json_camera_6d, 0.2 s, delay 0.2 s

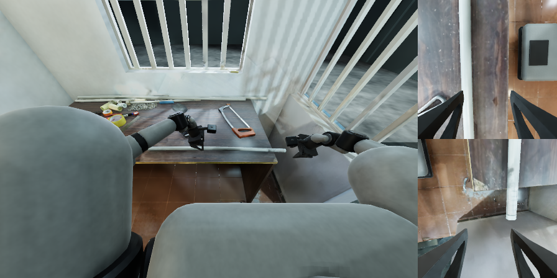R 440 66 680, -19 47 86, 7 -87 49, 56. L -37 31 708, 35 66 67, -2 72 -70, 60. Base. Camera 622, 0 -70 -72
{"right": {"position": [0.440, 0.066, 0.680], "rotation": [-0.980, -0.152, -0.132, 0.069, -0.870, 0.488], "gripper": 0.056}, "left": {"position": [-0.037, 0.031, 0.708], "rotation": [0.937, -0.232, -0.262, -0.016, 0.718, -0.696], "gripper": 0.060}, "base": [0.000, 0.000, 0.000]}

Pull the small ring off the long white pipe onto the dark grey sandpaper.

{"right": {"position": [0.440, 0.066, 0.680], "rotation": [-0.980, -0.153, -0.131, 0.071, -0.871, 0.486], "gripper": 0.055}, "left": {"position": [-0.037, 0.031, 0.708], "rotation": [0.937, -0.233, -0.261, -0.016, 0.717, -0.697], "gripper": 0.060}, "base": [0.017, -0.008, 0.003]}
